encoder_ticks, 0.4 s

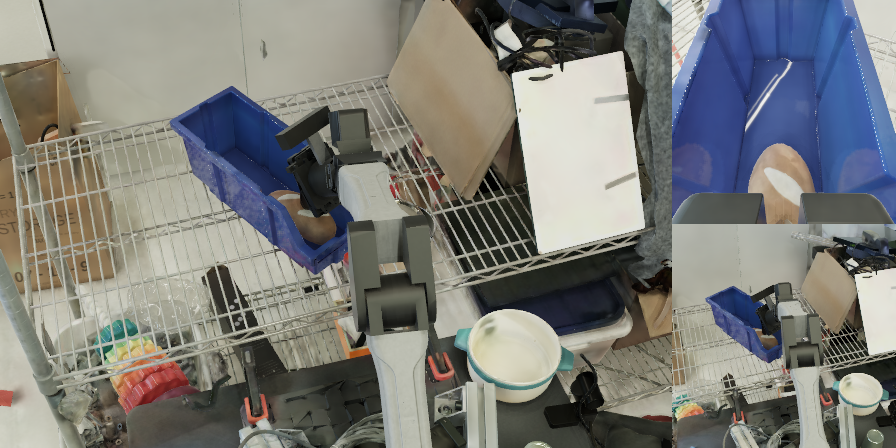R joints -5 142 119 -23 -28 -26, 615 9 72, 65 42 -63, 54 -84 0, 1. Camera -358 177 1116, 65 -15 -74, -22 -98 0
1991,3666,3407,1786,1726,1751,1

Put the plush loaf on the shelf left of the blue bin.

1987,3640,3511,1523,1782,1708,2
